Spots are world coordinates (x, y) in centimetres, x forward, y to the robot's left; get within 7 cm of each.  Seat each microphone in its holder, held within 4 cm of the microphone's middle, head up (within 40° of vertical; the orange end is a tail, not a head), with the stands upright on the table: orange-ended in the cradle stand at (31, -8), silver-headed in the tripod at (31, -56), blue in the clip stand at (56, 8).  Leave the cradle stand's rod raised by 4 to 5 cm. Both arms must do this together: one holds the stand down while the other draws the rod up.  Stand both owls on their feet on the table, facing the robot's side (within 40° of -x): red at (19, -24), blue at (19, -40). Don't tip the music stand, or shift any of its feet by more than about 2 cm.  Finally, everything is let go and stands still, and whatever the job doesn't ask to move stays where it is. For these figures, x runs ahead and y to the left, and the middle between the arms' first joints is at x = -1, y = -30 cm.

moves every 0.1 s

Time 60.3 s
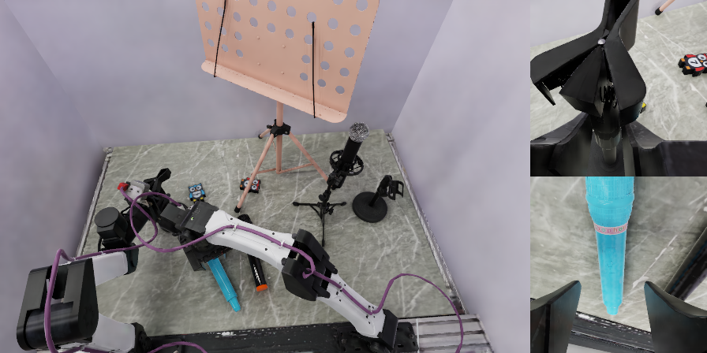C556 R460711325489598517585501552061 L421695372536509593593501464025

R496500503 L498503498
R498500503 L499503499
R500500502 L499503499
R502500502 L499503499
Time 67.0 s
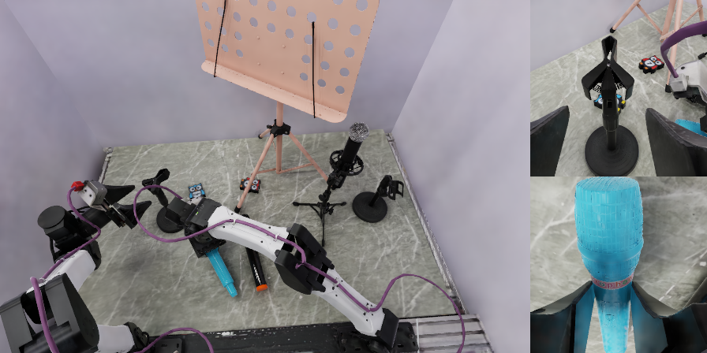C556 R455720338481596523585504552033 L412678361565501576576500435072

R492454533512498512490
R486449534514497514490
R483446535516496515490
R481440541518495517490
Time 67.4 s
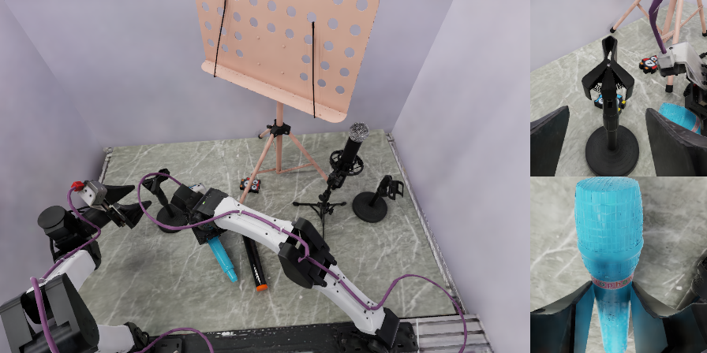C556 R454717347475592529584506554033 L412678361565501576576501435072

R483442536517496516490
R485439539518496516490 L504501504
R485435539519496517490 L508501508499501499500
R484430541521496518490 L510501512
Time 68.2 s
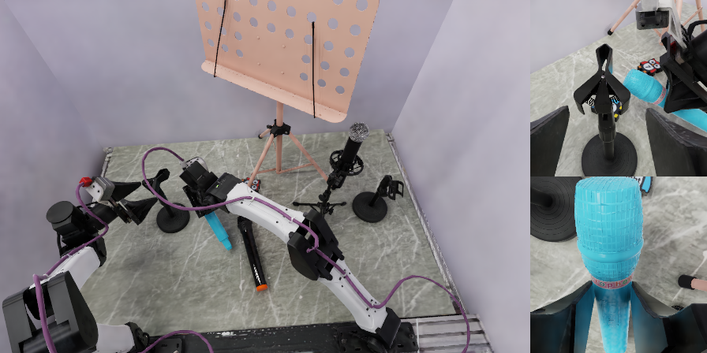C556 R450706367457578546579508560033 L417678364565501576576500435072

R489427533523496519490 L511500519
R488423535525495521490 L511500520
R488429525521495518490 L508500517
R485423524523494520490 L503500513
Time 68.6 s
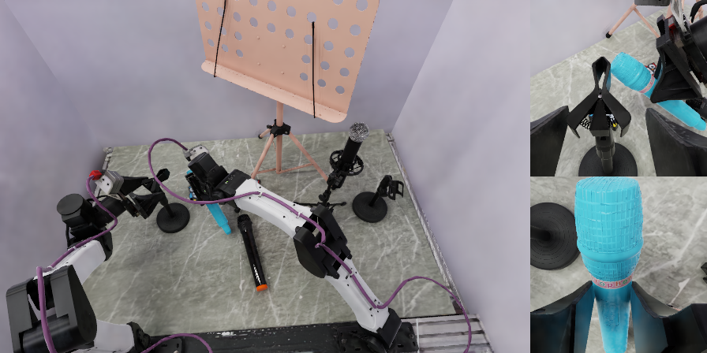C556 R450700377449566555577507563033 L420678368566502575575500434072

R485429514518495517490 L499500508
R485426514521494518490 L498499506
R484419516524494520490 L499499506
R487425512521495518490 L499499505
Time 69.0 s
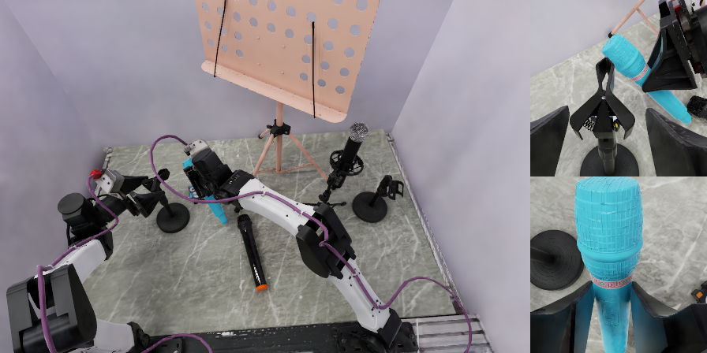C556 R447695381442555561575505566033 L420678369565502576576500435072

R486418515524495520490 L499499504
R488423510520495517490 L500500502500501499487
R487419509524494519490 L501499501501501499487
R489426504519495516490 L501499500501501500490
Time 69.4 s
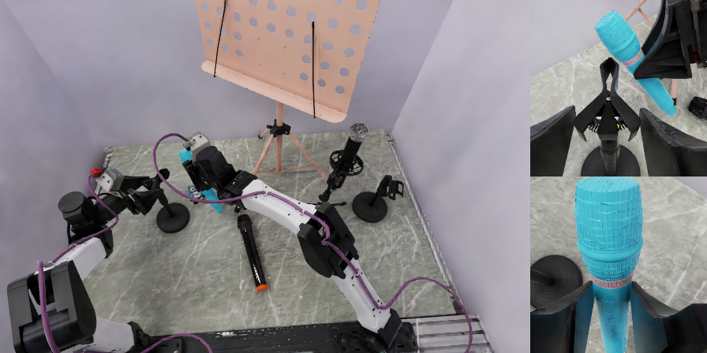C556 R445689386436542565572503569033 L420678370565502576576499435060

R488420505523494518490 L500498500
R489423503520495516490 L500498500501500500486
R489418503524494518490 L499498499501500500486
R492425500519496516490 L499498499501500500489
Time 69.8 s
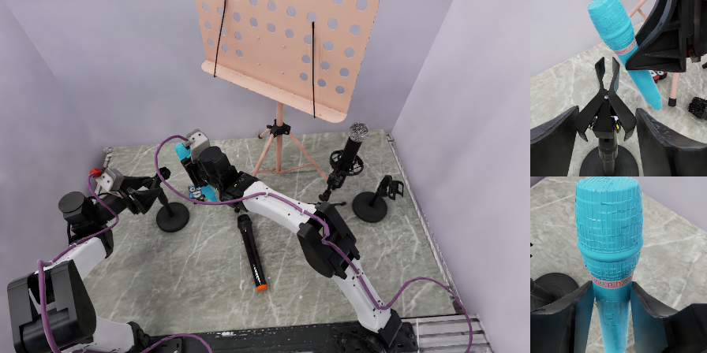C556 R443685388432529567570500571033 L420678370565501576576499435052

R491419500523495518490 L499498498501500500493
R493423498520495516490 L499498498501500501481
R494427497517496515490 L500498498501500501481
R494423497520495516490 L498498496501501501484
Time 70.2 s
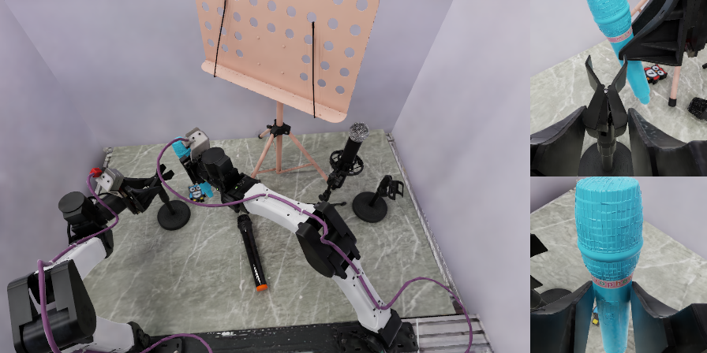C556 R441680390429518568569497573033 L420678370565501576576499435038

R495428495517496515490 L499498496501501500494
R493423496522494517490 L497498494501501501495
R492428495524494517490 L496498493501501501463
R489431495526493517490 L496498492501501501463
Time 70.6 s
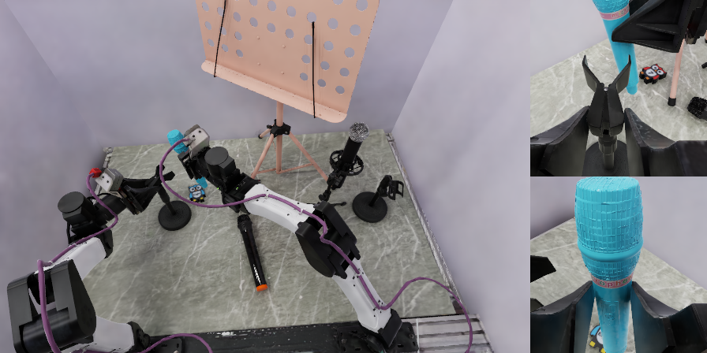C556 R439672391426503567567493574033 L419678370565501576576499435027

R486444490523494515490 L496498492501501501469
R482457486520494512490 L497498493501500500477
R484470485514495509490 L497498493501500500477
R483479481509495506490 L498498494501500500477
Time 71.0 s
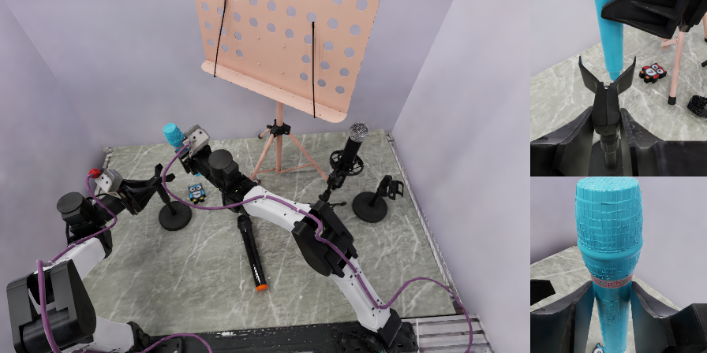C556 R438666392426488566567488573033 L419678369565501576576500435023

R484480479506495505490 L498498494
R483478477505495505490 L498498494
R482478477505495505490 L498498495
R484481478504496504490 L498498496
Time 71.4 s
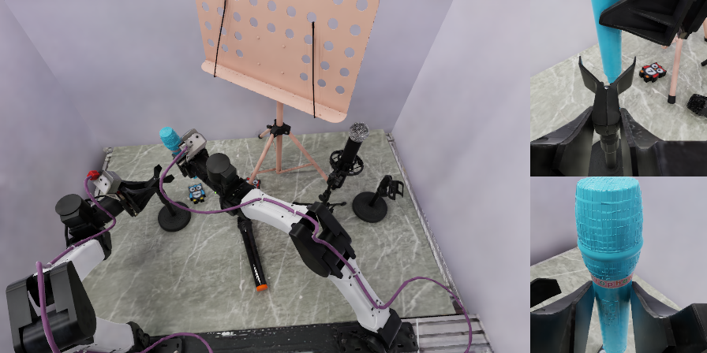C556 R435667390424487564565487574033 L418678368565501576576500435023

R485483480504497504490 L500498498
R486484480503497504490 L501498499
R487484482503497504490
R489483484503498504490
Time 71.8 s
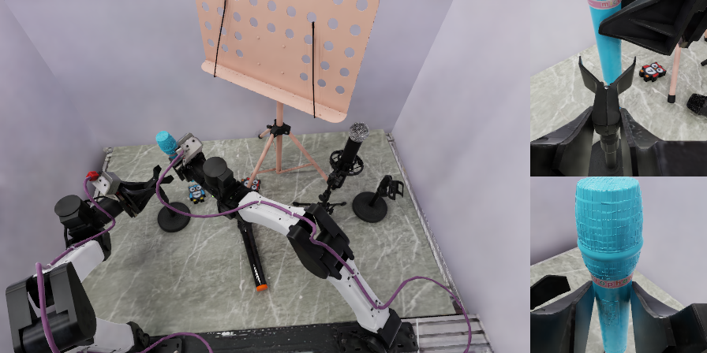C556 R433668387424488563564486575033 L418678368565501576576500435023

R491480486504498505490
R492479487504498505490
R493478488504498505490
R493478487503498505490
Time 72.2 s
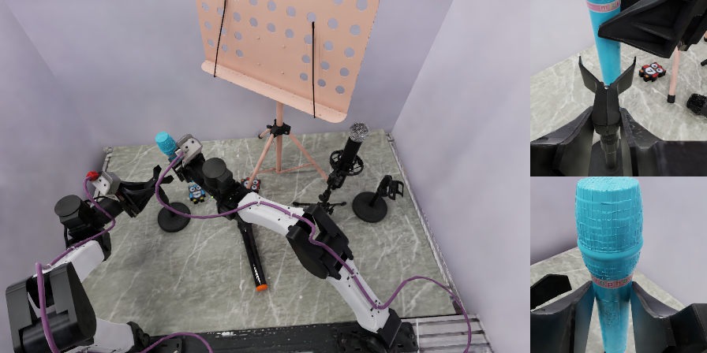C556 R433668387424487563565486575033 L418678368565501576576500435023

R493478487503498505490
R493479488503498504490
R496481491503498504490
R500483495502499503490
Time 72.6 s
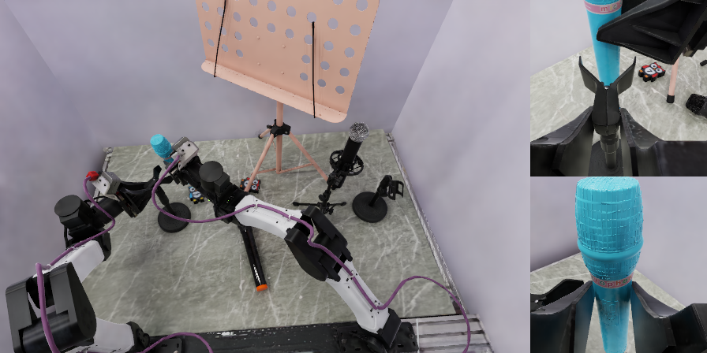C556 R430667384423485562563486576033 L418678368565501576576499435023

R503485499
R504488500
R504489501
R503489500
R502490499
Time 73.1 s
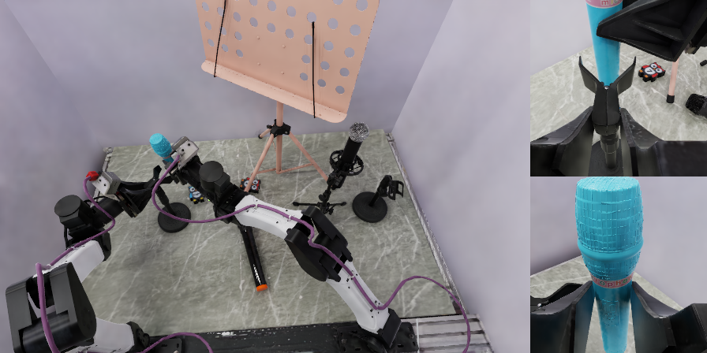C556 R430665384423483561563486576033 L418678368565501576576499435023

R501492499
R500496499
R500501500
R499505501
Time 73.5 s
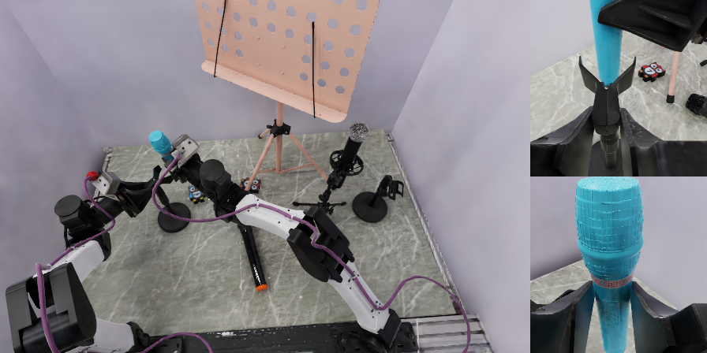C556 R431662383423482561564486576033 L418678368565501576576499435023

R499505501
R499505501
R499504501
R499504501
R499504501
R500504501
R500504501
R500504501
R500503501
R495505495
R491507490
R487508485
R486509484
R485509483
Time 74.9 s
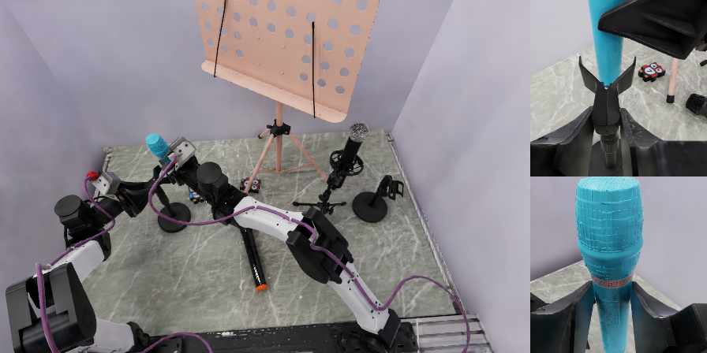C556 R429663380423482561563487576033 L418678367565501576576499435023

R489509488
R492510493
R494510495
R493510495
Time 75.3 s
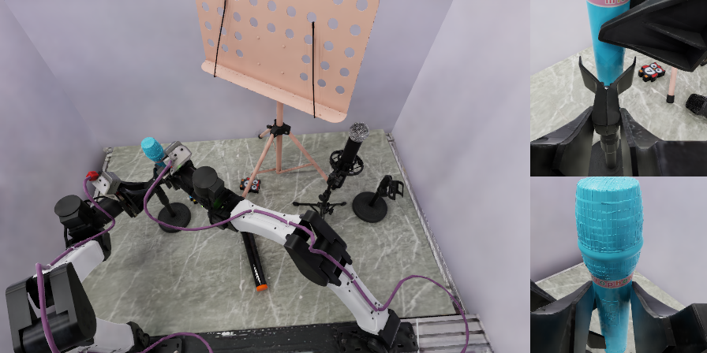C556 R427663378423482561563487576033 L418678367565501576576499435023

R491511492
R489511490
R491511492
R493511496
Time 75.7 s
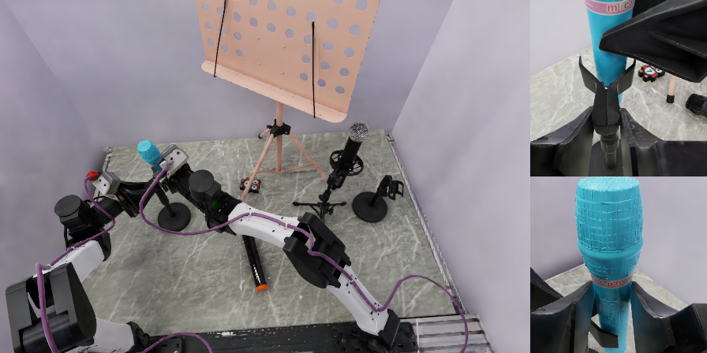C556 R425663375422482561563488577033 L418678367565501576576499435023

R495511499
R497511501
R496511500
R496511500
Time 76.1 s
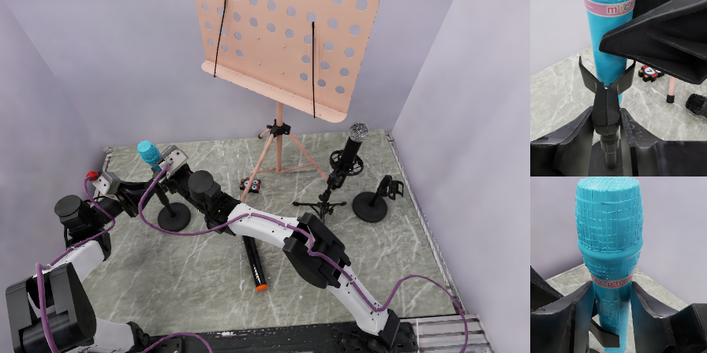C556 R425663375423483561563488576033 L418678367565501576576499435023

R496510500
R497507499
R498501499
R500495499
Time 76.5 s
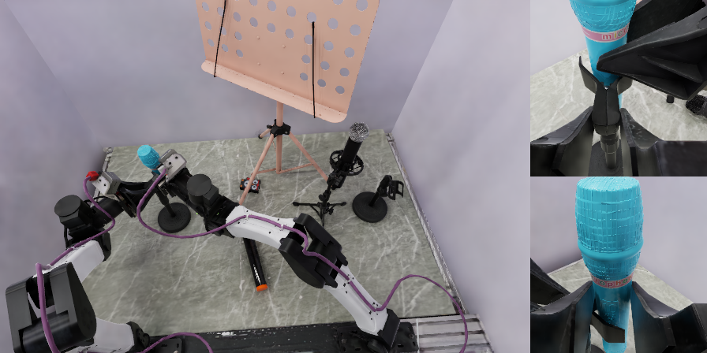C556 R424667375423484562564487576033 L418678367565501576576499435023

R501494500
R501496500
R501497500
R501497500
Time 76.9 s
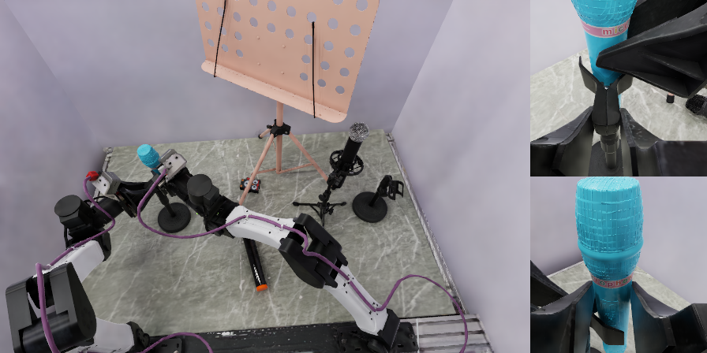C556 R424666375423483562564487576033 L418678367565501576576499435023

R501498500
hold
R501498500
hold
R500498500
hold
R500498500
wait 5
L500511498494500498490
L501523496489500496490
L501520497490500496540
L501518497491500497540
R500498500 L501516498492500497540
R500498499 L500517498492499497507
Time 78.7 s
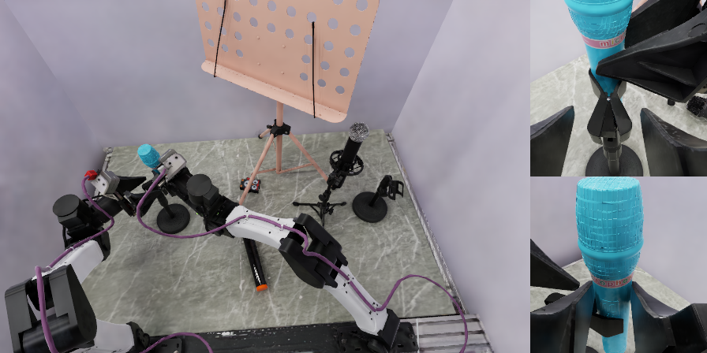C556 R424667376424484562564486575033 L418676368566500575575502434063

R500497499 L503530501490499498500
R500497499 L506541504488498499500
R500496499 L507550506487498500500
R500497499 L506557507486497500500
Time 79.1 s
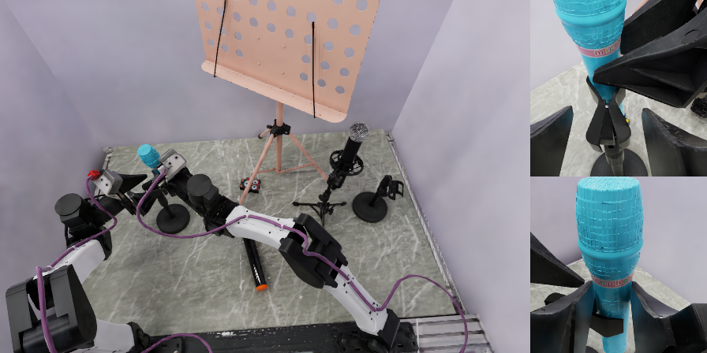C556 R424667375424484562564486575033 L420676369566499575575507434065

R499497498 L504561507484496500500
R499497499 L502559505484496499500
R500497499 L502554502484496499500
R500497500 L501553500484497498500
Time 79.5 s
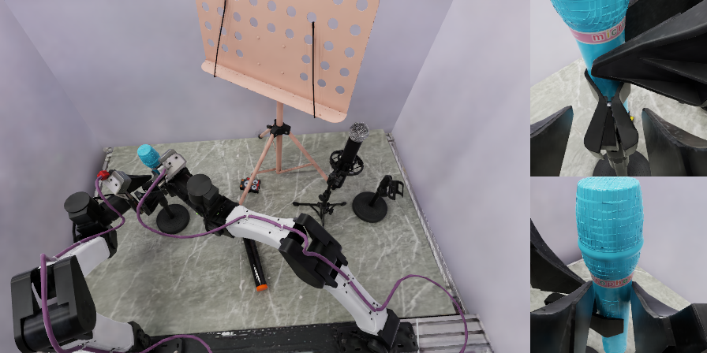C556 R424667375423484562564486576033 L421681371565501576576509435065

R500497499 L501553499484497498500
R500497499 L502554499484497498500
R500497500 L503554498484497498500
R501497500 L503553498484497498500
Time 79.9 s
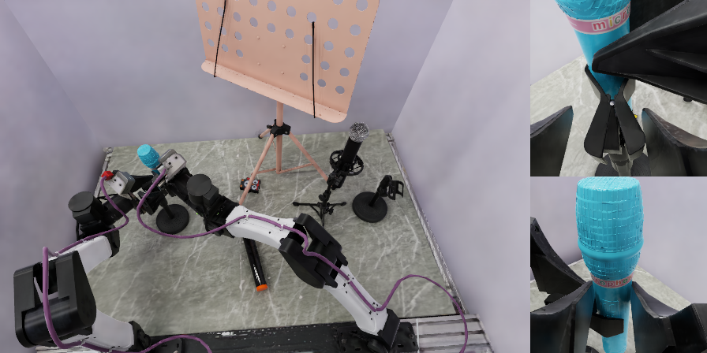C556 R424667375423484562564486576033 L421683373564502577576510436065

R501497500 L502551496484498498500
R501497500 L502550495484498497500
R501497500 L502548493484498497500
R500497500 L502546493484498496480
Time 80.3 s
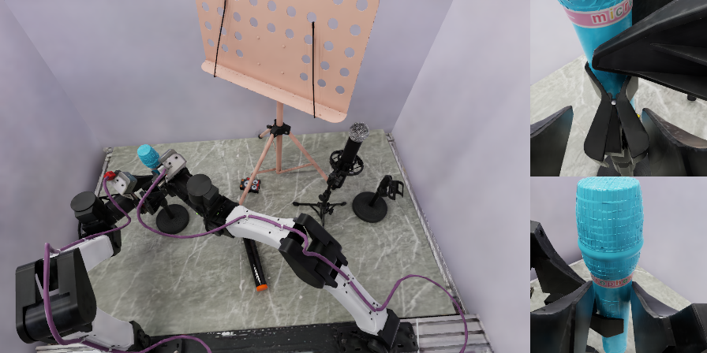C556 R424667375423484562564486576033 L421684374564503577577511437062

R500497500 L502546492483498496480
R501497500 L502547492483498496485
R501497500 L500543493484498496500
R501498500 L500532494487499497500
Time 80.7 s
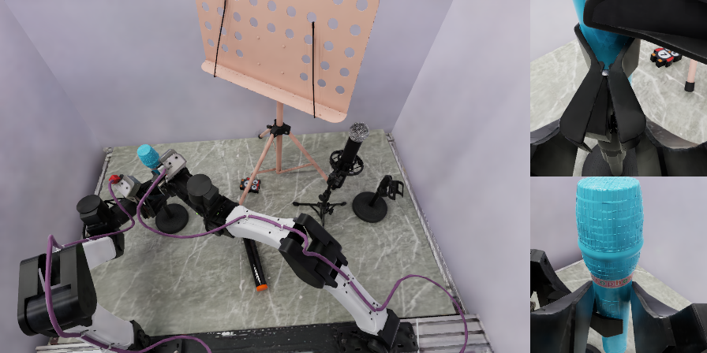C556 R424667375423484562564487576033 L421693373562508578578503437045

R501498500 L501517495492500498500
R501497500 L501506497496500499500
R501498500 L501501498499500500460
R501498500 L501499499500500500460
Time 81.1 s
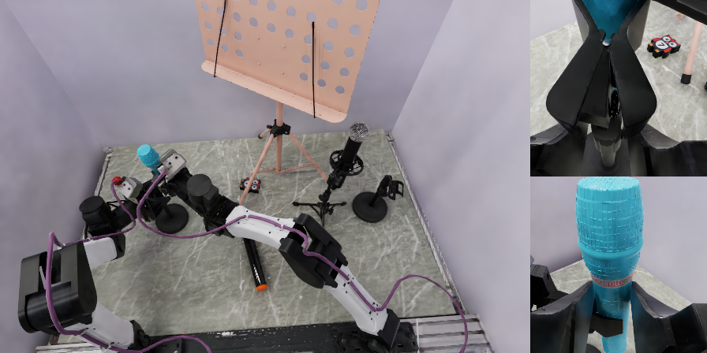C556 R424667375423484562564487576033 L421696372562512577578498438029

R501498500 L501497499501501500466
R501498500 L500497500500500500476
R500498500 L500497500500500500476
R500498500 L500497500500500500476
L500497500
L500497500
R501498500 L500497500
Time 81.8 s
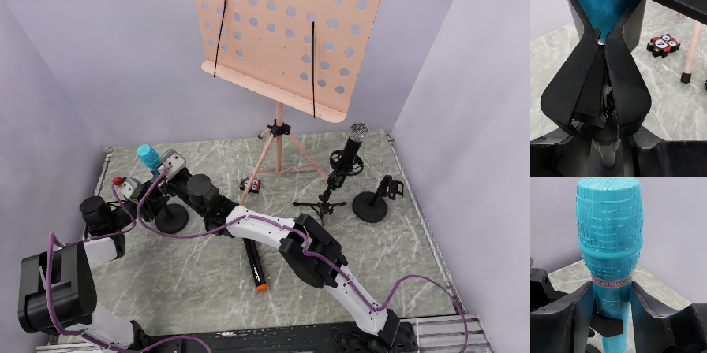C556 R424667375423484562564487576033 L422696372562512577578499437024

R500498500 L500497500
L500497500
L500497501
L500497501
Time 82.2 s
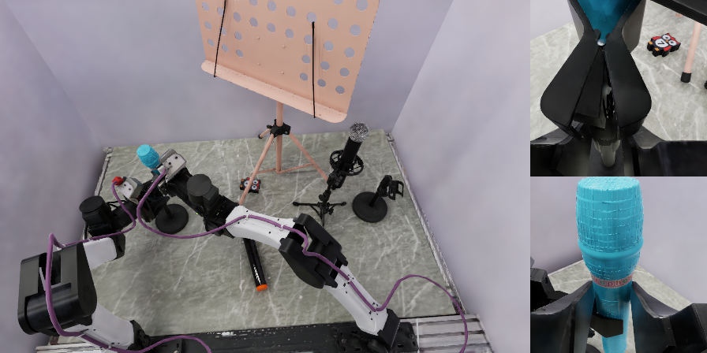C556 R424666375423484561563487576033 L422696372562512577578499437024

L500497501
R501498500 L500497501
L500497501
L500498501
L500498501
L500498501
L500498501
L500498501
L500498501
L500498501
L500498501
L500498501
L500498501
L500498501
L500498501
L500498501
L500498501
